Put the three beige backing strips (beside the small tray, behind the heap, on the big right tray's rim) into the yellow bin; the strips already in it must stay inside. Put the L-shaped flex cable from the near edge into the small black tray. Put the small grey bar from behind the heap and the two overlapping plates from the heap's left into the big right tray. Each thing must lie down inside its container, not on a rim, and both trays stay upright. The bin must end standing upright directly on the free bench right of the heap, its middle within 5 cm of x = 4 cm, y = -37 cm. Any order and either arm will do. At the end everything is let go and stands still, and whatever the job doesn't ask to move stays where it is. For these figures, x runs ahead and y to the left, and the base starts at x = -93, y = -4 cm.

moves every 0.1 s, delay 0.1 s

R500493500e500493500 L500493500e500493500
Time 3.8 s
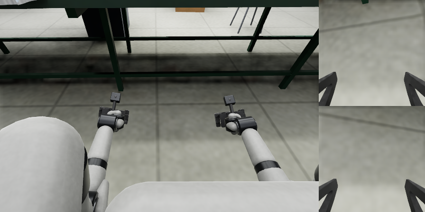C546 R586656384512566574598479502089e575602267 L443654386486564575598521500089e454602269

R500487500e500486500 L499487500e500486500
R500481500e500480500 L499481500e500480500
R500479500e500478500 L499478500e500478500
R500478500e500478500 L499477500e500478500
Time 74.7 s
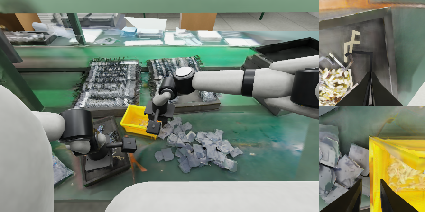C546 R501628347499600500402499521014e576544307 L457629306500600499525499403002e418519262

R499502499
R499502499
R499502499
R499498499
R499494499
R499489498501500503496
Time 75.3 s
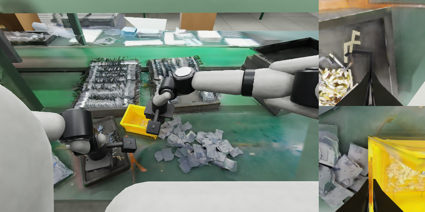C546 R501627347499600500402499521005e576544307 L457629306500600499525499403002e418519262

R499487498501500506496
R502490501501501504496
R505496503
R500496501
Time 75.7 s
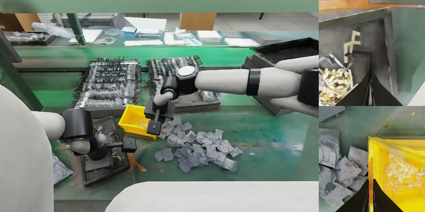C546 R501625346495600501402495519004e578543306 L457629306500600499525499403002e418519262

R499496500
R499496500
R499496501
R500498501
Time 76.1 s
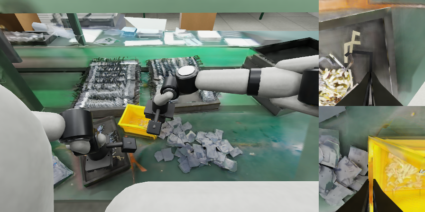C546 R500625346495600501402495519004e579543306 L457629306500600499525499403002e418519262

R501499502
hold
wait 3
R501490500 L499500500500500500514
R501479500 L500500500500500500514
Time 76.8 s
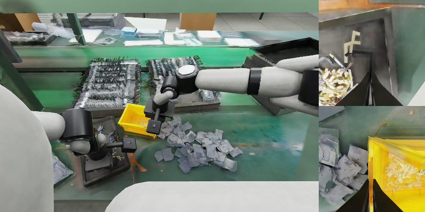C546 R500624346495600501402494520004e579543306 L457629306500600499525499403002e418519262

R505462500 L495491500500503500510
R510452499 L490481501500506500500
R532458498500502500496 L475468502500514501500
R550469496501504500496 L461461503501520501500
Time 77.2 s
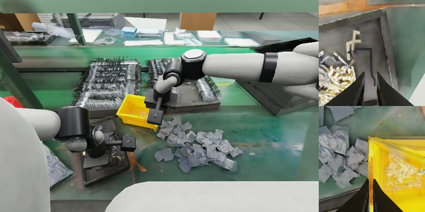C546 R502609345493600501402493520004e584534304 L457625306502600499516499401014e419515258

R567488494500505499496 L457462503501520502500
R570498492500505499496 L458468503501517502500
R570505489499505500496 L470480499500512501500
R569507489500505500496 L477488497500507501500
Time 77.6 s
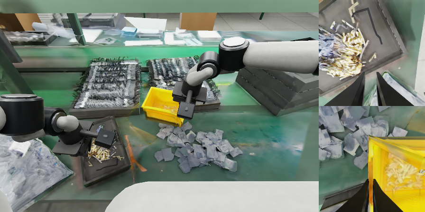C546 R527603344493600502404493526004e599525293 L444611308502600500488500401014e420506242

R569509491501506500496 L488494498500503501500
R568511490500505500496 L492497498
R568512490500505500496e522495466 L495499498
R568514490500505500496e519498469 L495499498
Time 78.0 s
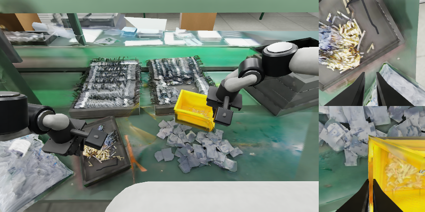C546 R553606341493600503406492533004e610520279 L441610308502600500483500401014e420505238

R570519488499505500496 L495499498
R568519487499505500496 L495499498
R570518490500506499496 L496500499
R569518489500505500496 L498500499
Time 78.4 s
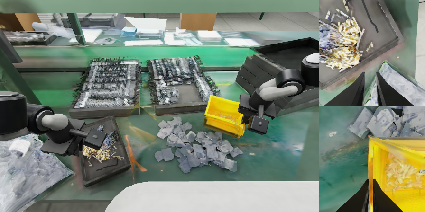C546 R579611338492600503408492539004e616519269 L440609307501600500483500401014e421505238

R567520488499505500496
R568523487498505500496
R560524487499504500496
R552525488499504500496
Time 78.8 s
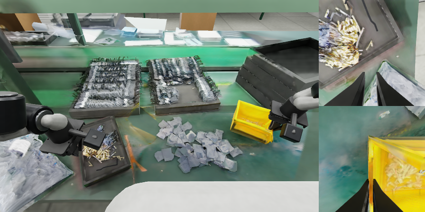C546 R605618335492600505411491545004e618520266 L440609307501600500484500401014e421505238

R533524489498502500496
R521523492
R507519495
R499518497499500501497
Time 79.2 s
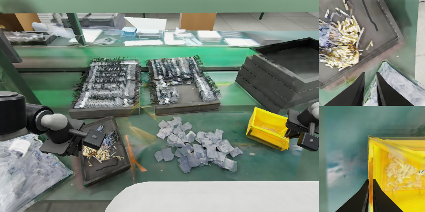C546 R619625333493600505413492549004e619523266 L440609307501600500484500401014e421505238

R497512498
R499507499
R500505499
R500505499
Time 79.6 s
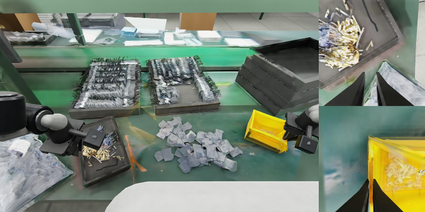C546 R619627332493600504413491549004e619525267 L440609307501600500484500401014e421505238

R499505499
R499504499
R499503499
R499503499
R499503499500499500526
